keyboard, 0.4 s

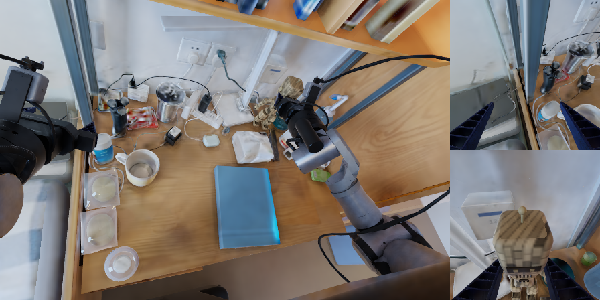R 416 511 521, 4 33 94, 100 0 -4, 55. L -166 481 273, 7 58 81, 100 0 -9, 103. Camera 696, 32 83 45, 93 -36 0

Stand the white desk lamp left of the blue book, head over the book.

R> a1 r23 s5 x41
